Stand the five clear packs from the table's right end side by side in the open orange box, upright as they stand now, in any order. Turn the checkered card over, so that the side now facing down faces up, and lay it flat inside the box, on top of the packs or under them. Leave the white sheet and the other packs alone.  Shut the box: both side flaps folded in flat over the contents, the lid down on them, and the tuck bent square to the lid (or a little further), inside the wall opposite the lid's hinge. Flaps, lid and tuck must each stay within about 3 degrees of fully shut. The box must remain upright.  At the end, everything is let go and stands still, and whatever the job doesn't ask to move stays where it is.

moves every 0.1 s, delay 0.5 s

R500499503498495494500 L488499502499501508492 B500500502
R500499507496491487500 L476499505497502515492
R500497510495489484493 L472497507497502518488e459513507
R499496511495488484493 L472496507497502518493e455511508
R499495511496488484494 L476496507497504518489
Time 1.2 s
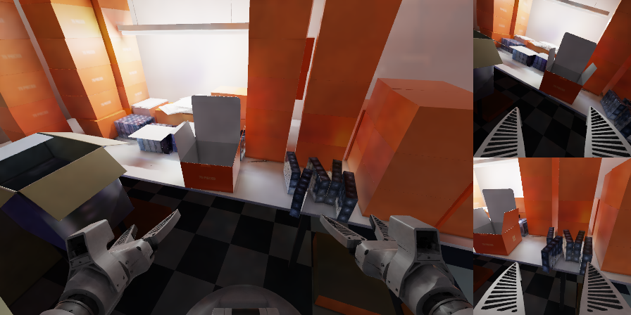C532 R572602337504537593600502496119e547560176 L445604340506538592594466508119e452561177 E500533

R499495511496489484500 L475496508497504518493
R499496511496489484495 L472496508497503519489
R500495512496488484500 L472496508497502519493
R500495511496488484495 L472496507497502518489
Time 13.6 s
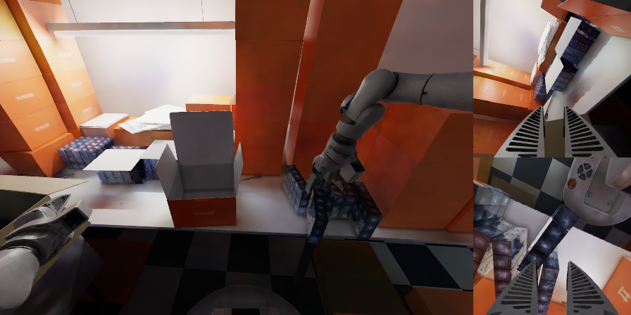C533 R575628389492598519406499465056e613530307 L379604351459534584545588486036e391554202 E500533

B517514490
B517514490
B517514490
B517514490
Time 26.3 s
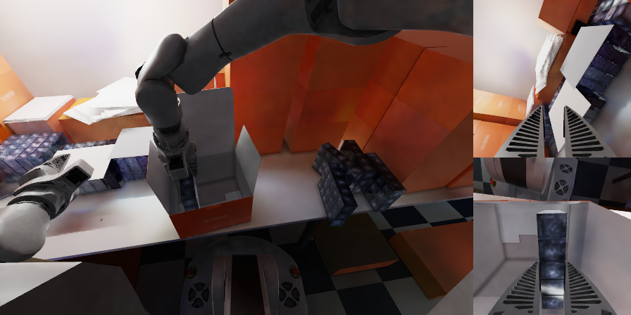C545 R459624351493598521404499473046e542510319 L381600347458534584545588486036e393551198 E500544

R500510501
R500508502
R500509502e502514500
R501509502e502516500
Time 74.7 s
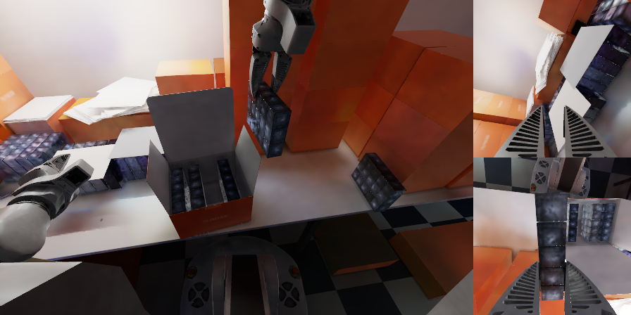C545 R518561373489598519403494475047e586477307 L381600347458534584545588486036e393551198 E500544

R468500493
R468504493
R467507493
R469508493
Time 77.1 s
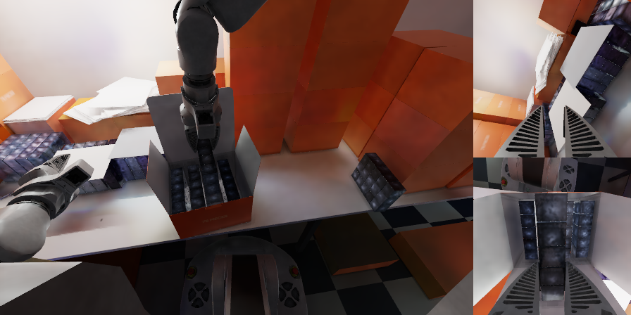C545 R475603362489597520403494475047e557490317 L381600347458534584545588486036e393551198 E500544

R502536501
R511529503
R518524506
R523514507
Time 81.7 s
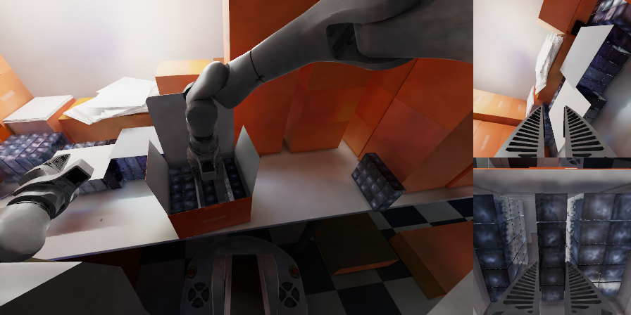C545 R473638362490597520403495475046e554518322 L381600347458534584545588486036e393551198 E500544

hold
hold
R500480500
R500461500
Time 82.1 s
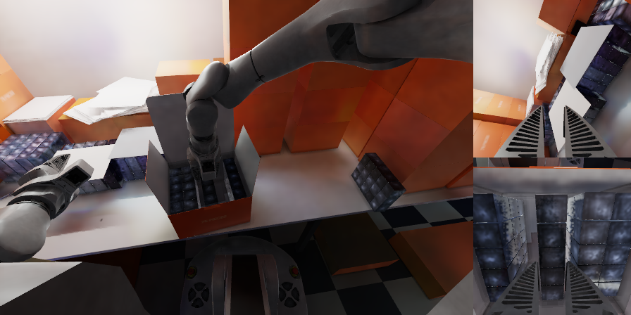C545 R473638362490597520403495475051e554518322 L381600347458534584545588486036e393551198 E500544

R498446498
R500441497500500499500
R500439496500500498500e506473497
R500439495e505475496
R510443495500500498500
R518444498
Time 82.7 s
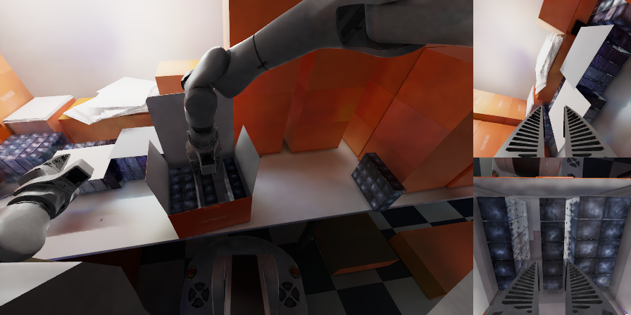C545 R473629362490598520403495474051e556512322 L381600347458534584545588486036e393551198 E500544

R525458501
R529472503
R519486501e513482493
R521493502500501499500e513484493
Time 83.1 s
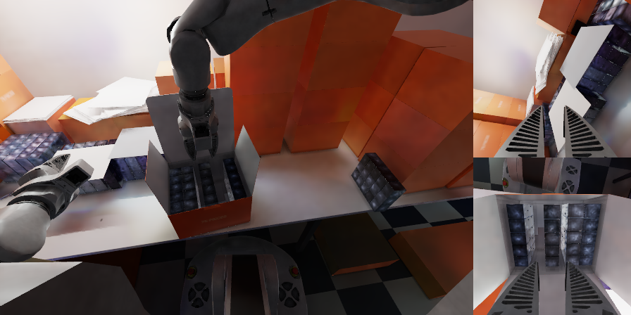C545 R475606360493598520403498474051e559501321 L381600347458534584545588486036e393551198 E500544

R527493503
R533496504
R534497507
R534498506
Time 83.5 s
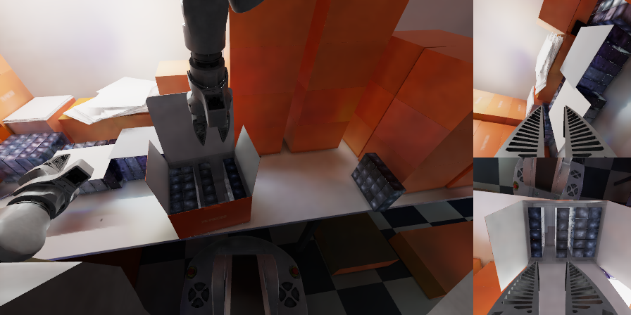C545 R484592361493598520403499474051e567492318 L381600347458534584545588486036e393551198 E500544

R534498506
R533498506500500500505
R533498506
R534499505
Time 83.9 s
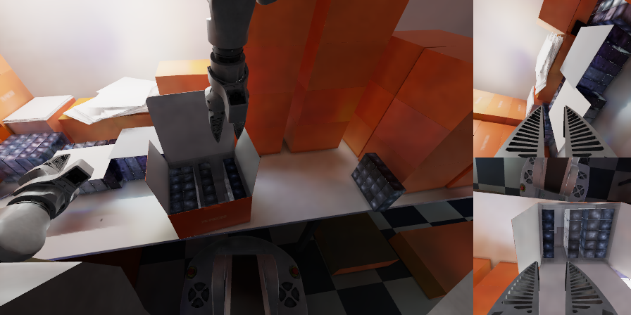C545 R496591362495598520403500475051e575488316 L381600347458534584545588486036e393551198 E500544

R534500504
R534501503
R533502503500501501500
R533504502
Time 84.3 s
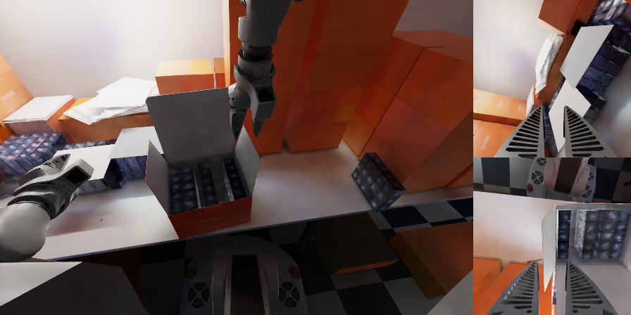C545 R510591365495598520403500475053e586488313 L381600347458534584545588486036e393551198 E500544

R533505501500502501500e526513489
R533506499e526515488
R533508498500502500500
R532508498
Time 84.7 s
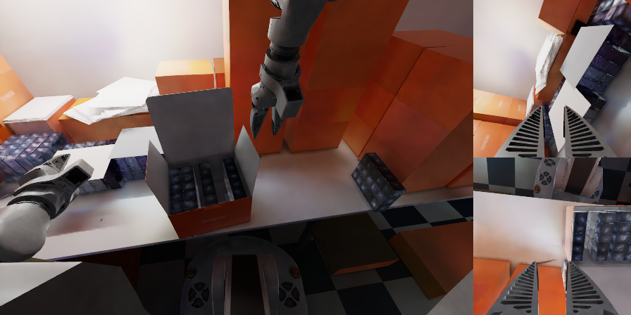C545 R524591367495598520403500475054e596490310 L381600347458534584545588486036e393551198 E500544

R533509498499502500500
R532508499500502501500
R532507499500502501500e521517485
R532507498500502501500
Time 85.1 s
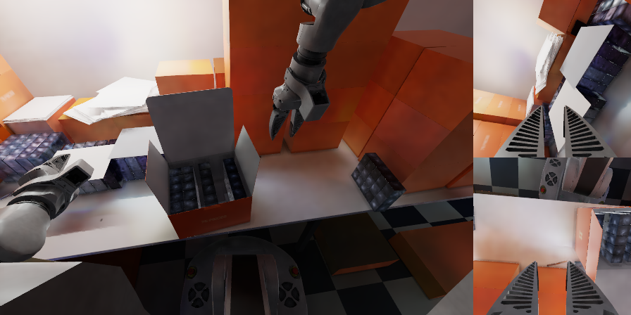C545 R538594368495598521403500477054e606494305 L381600347458534584545588486036e393551198 E500544

R533509498500502500500
R532510498500502500500
R532510497499502501500
R532510497499502501500
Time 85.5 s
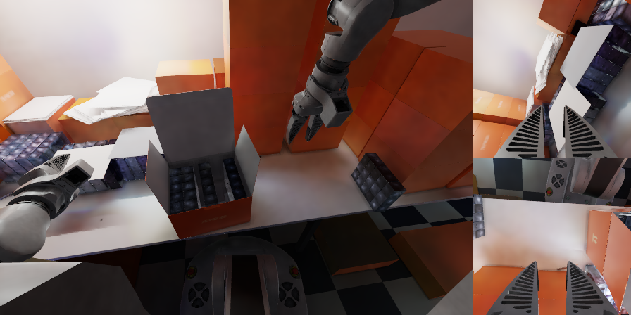C545 R552598368496598520402500479054e614498299 L381600347458534584545588486036e393551198 E500544

R533510499500503500500
R533510498
R533509498499502501500e511518486
R533510498499502501500e509518487
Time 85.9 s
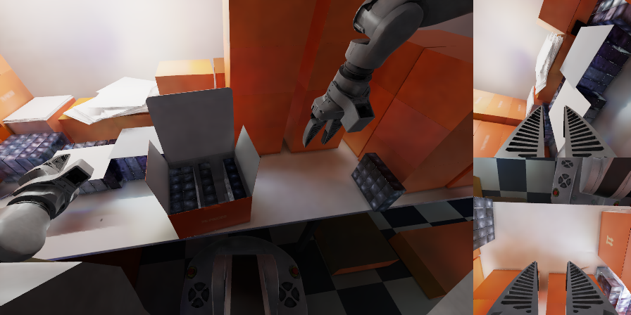C545 R565601367496598521402500482054e621504293 L381600347458534584545588486036e393551198 E500544

R533511498500503501500
R532509498
R532508500500502500500
R532508499500502500500
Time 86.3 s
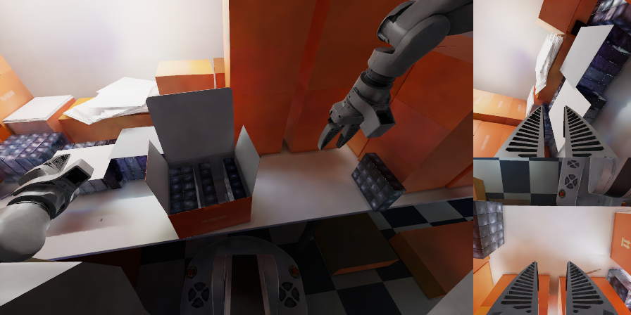C545 R579605367497598521401500484054e626509287 L381600347458534584545588486036e393551198 E500544

R532508500500502501500
R532508499500503501500
R532509499
R532508500500502500500
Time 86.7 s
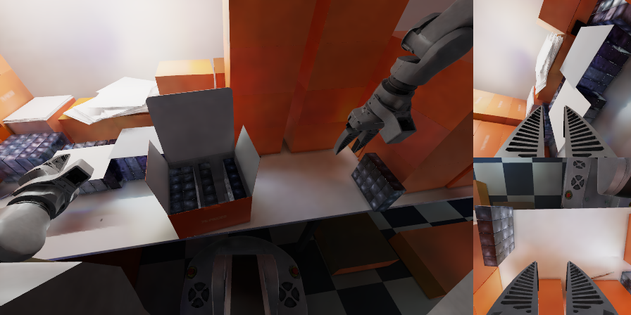C545 R593609367497598521401500487054e629515282 L381600347458534584545588486036e393551198 E500544

R532508499
R532508499500502501500
R532509499500503501500e501498495
R532509500e501496496
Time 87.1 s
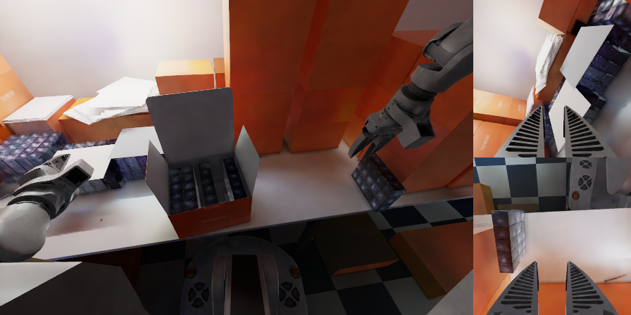C545 R607613366498598521401500490054e631518279 L381600347458534584545588486036e393551198 E500544

R531501508502502500500
R517500506
R515505503
R518509503
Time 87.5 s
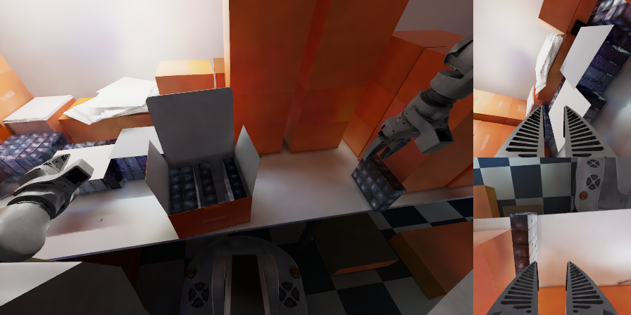C545 R621618365498598520400500492054e632520276 L381600347458534584545588486036e393551198 E500544

R518510502500501500500
R509506502e500493501
R505507503e499491501
R501500513503500501500
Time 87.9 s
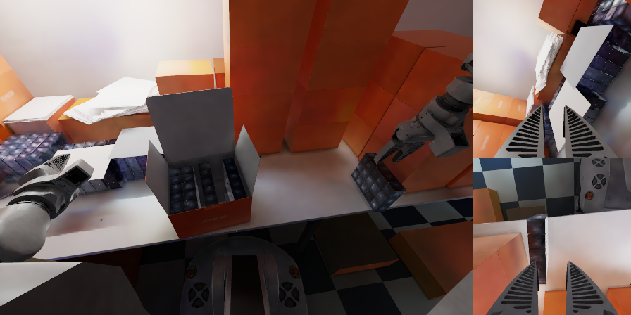C545 R631620366498598520400499494054e632520276 L381600347458534584545588486036e393551198 E500544

R500503511
R502506505
R503506503
R502505503e499494503
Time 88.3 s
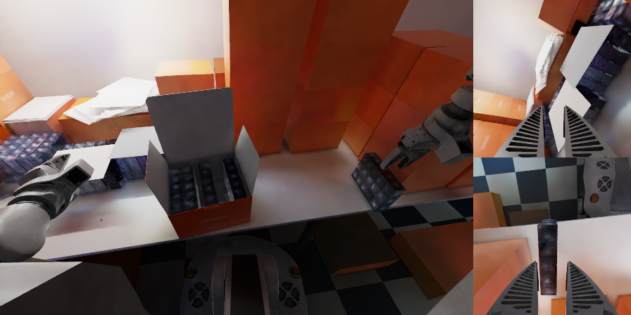C545 R638625364499598518400500495054e632520276 L381600347458534584545588486036e393551198 E500544

R502505503e499492503
R499498510
R499499509
R498501505
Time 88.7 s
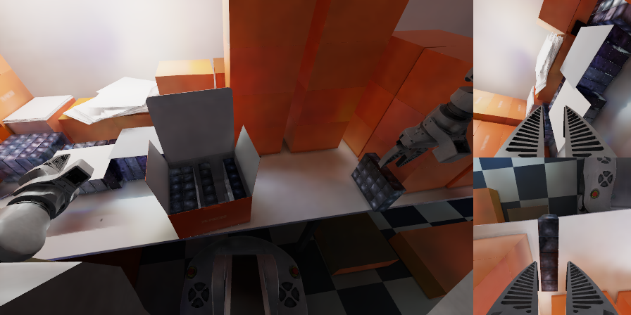C545 R638626367498598520400499496054e632519277 L381600347458534584545588486036e393551198 E500544

R498501502
R498500502
R498500502
R498500502
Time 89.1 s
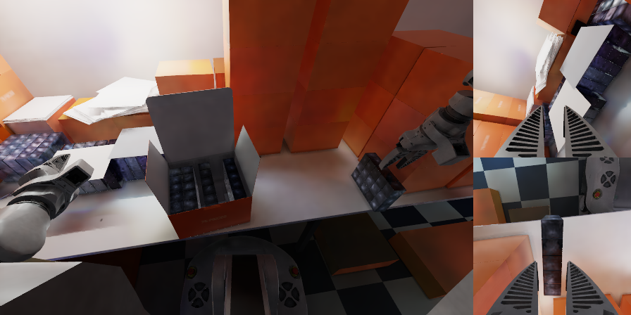C545 R640628367499598520400499495054e631517278 L381600347458534584545588486036e393551198 E500544

R498500502
R498500501
hold
hold
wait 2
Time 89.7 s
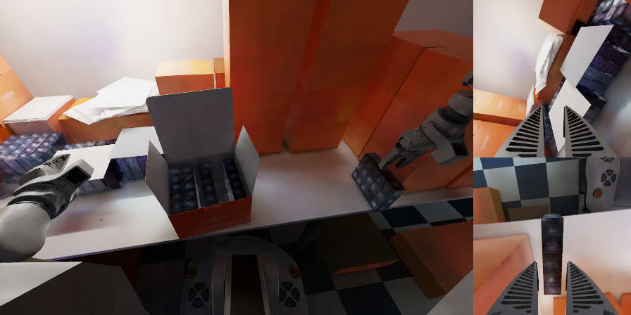C545 R640629368498598521400499495054e631517278 L381600347458534584545588486036e393551198 E500544

R500508502
R501515503
R501519503
R500519503
R499518503
R498517504
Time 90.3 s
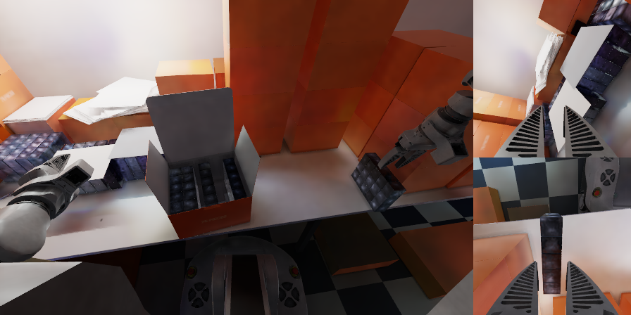C545 R640629368498598521400499495054e631518278 L381600347458534584545588486036e393551198 E500544

R498509504500500500491
R498502503500500500491
R498498503501500500483
R499498503501500500483
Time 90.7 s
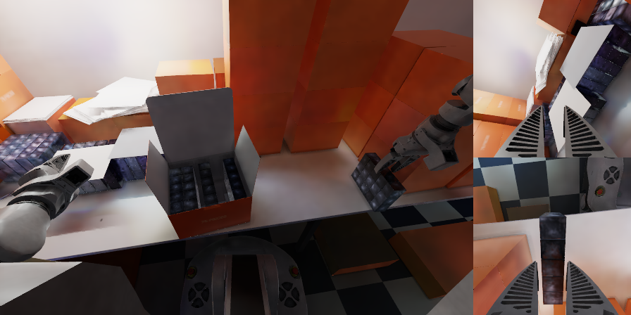C545 R640637369498598520400499495054e630520281 L381600347458534584545588486036e393551198 E500544

R499498503501500500483
R499498502501500500491
R499498502500500500491
R497485502500500500491
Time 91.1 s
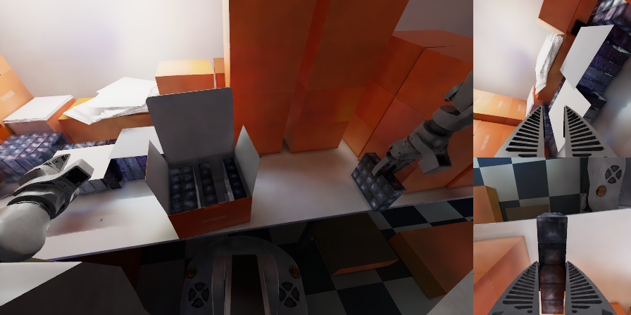C545 R640640369499598520400500495049e629521282 L381600347458534584545588486036e393551198 E500544

R493472501
R492465501
R492463501
R496477501
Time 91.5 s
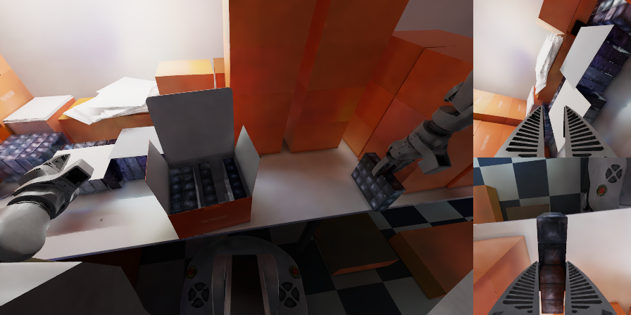C545 R640640370499598521400500495048e630521282 L381600347458534584545588486036e393551198 E500544

R499491501
hold
hold
hold
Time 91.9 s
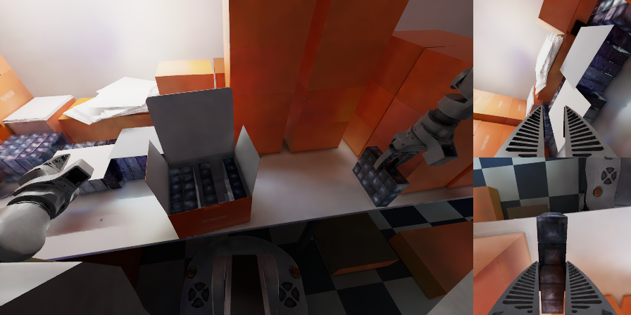C545 R637630370499598520400500495048e630518281 L381600347458534584545588486036e393551198 E500544

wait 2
R482489499
R463479499500498500490
R453472501501497501490
R455472501501497500490
R455472501500497500490
R455472501500497500490
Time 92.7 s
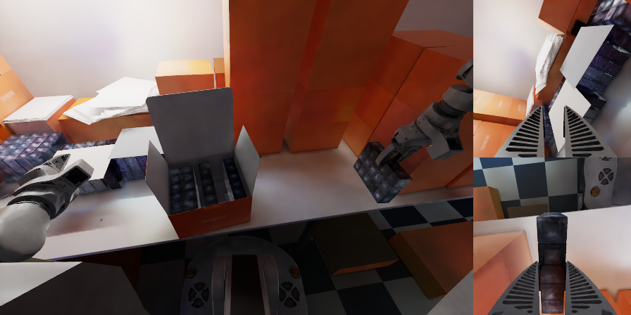C545 R636626370499598520400500496048e630516280 L381600347458534584545588486036e393551198 E500544

R456472502500497500490
R456472502501497499490
R457473503501497499490
R457474501500497499490
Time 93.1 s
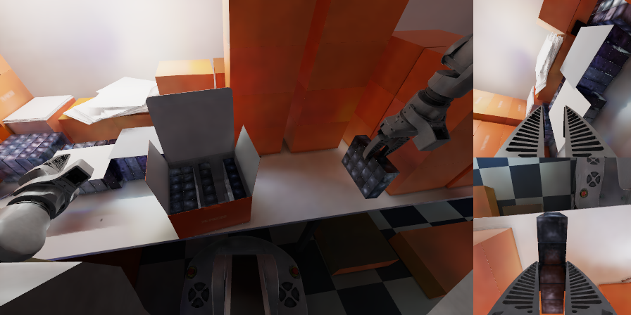C545 R618616369498598520400499493048e630512279 L381600347458534584545588486036e393551198 E500544

R458474501500497499490
R457474501501497499490
R457474502501497499490
R457474501
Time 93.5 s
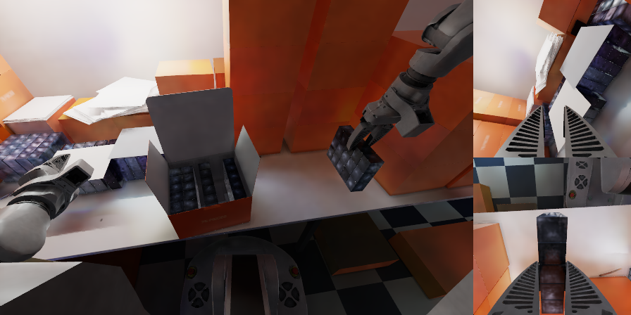C545 R599605369497598520401499489048e628505283 L381600347458534584545588486036e393551198 E500544

R457474502500497499490
R455473503501497500490
R456473503501498500490
R456473503501497499490
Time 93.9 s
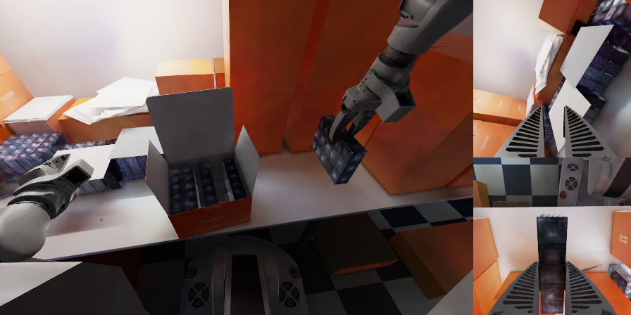C545 R581594368496598520401499485048e623496287 L381600347458534584545588486036e393551198 E500544

R456473503501497499490e474483515
R456473502e474486515
R457476501500498499490
R457477502
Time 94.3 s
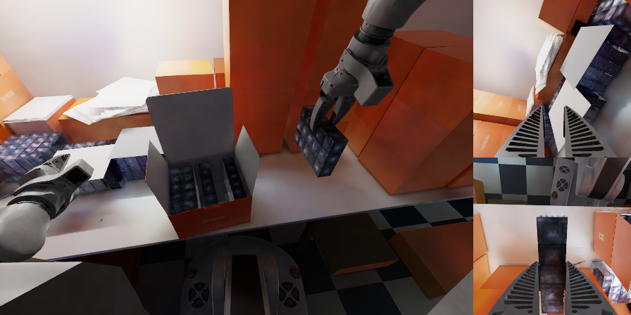C545 R563584368495598519402498482048e615486292 L381600347458534584545588486036e393551198 E500544

R460481500500498499490
R465484500500498500490
R469486500500498500490
R469490497
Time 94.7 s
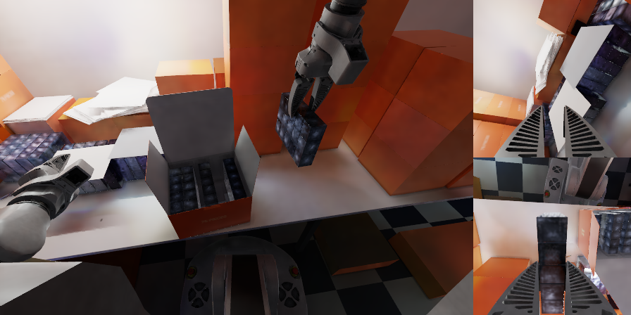C545 R544572368495598520402499479048e605479297 L381600347458534584545588486036e393551198 E500544

R466494494
R466495495
R466497495
R465499494
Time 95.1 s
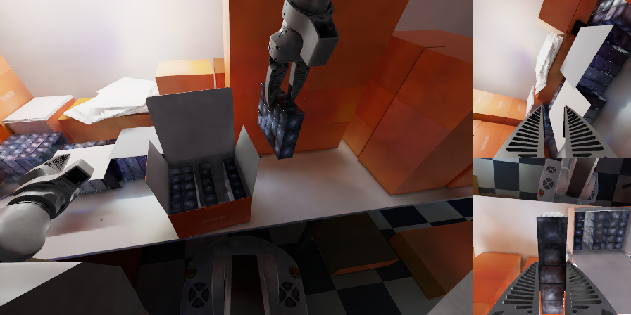C545 R529564367494598519403499476048e594473301 L381600347458534584545588486036e393551198 E500544

R466500494
R467503493
R466506492
R467508492
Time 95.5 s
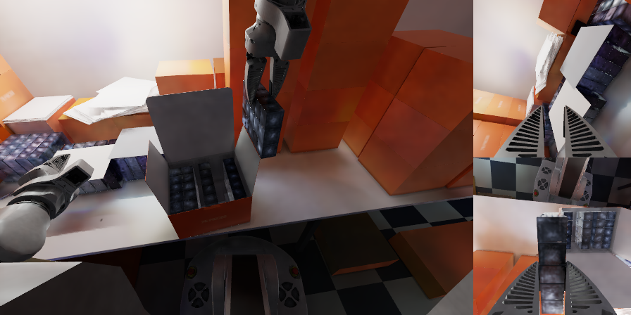C545 R516562365494598519403499475048e585471303 L381600347458534584545588486036e393551198 E500544

R471517494
R474525494
R477527494
R486531497
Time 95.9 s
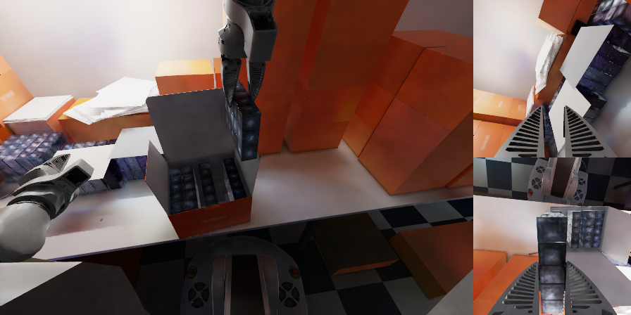C545 R502562361494598519403499475048e575469304 L381600347458534584545588486036e393551198 E500544

R492536499
R496537499
R500538500
R501539501e501519512
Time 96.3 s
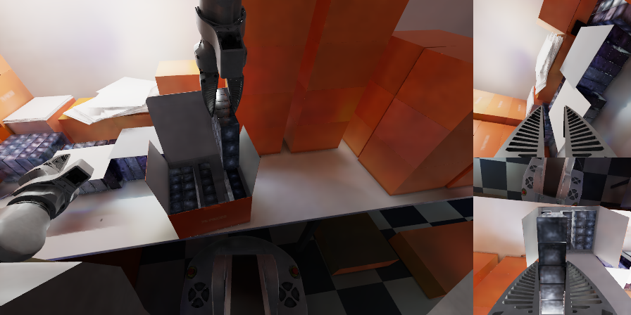C545 R491568359494598519403499476048e568470306 L381600347458534584545588486036e393551198 E500544

R502538501e502521513
R500533499
R499528500
R501527501
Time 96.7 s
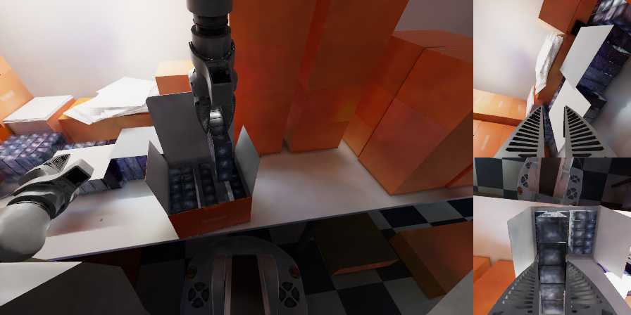C545 R487581358494598519403499475048e565474309 L381600347458534584545588486036e393551198 E500544

R501528501
R501529500
R501530500
R502535500e500523510
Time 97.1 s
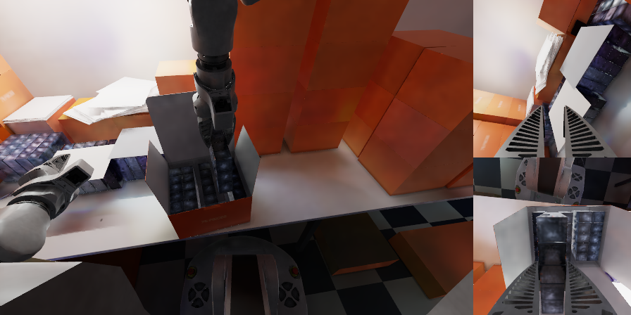C545 R487594358494598519403499475048e565480313 L381600347458534584545588486036e393551198 E500544

R502539501e500527511
R500535499
R499535499
R501538501
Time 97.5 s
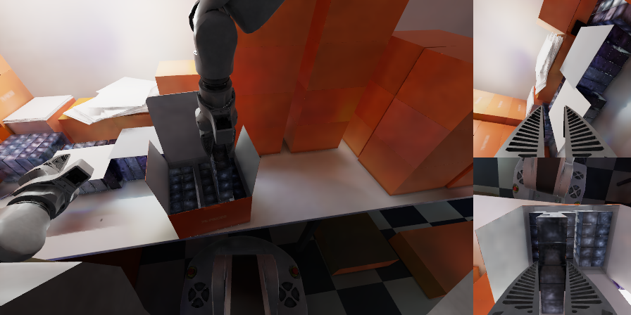C545 R487604358494598519403499475048e564485315 L381600347458534584545588486036e393551198 E500544

R501535500
R494529498
R487526498e490526505
R482517497e488522504
